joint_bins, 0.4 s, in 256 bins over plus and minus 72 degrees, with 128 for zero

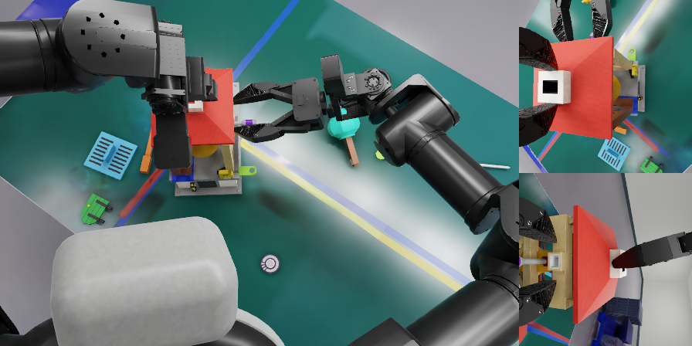R joints -68 -53 86 -87 -62 -11 58, 446 -42 254, -10 96 -26, 100 10 0, 49. L joints 38 160 50 -108 17 -10 -59, 441 30 333, 26 3 -97, -10 100 0, 42. Camera 78 -111 1114, 29 2 -96, 6 -100 0

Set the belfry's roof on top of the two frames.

128 128 128 128 128 128 128 137 130 127 129 127 126 129 127 0
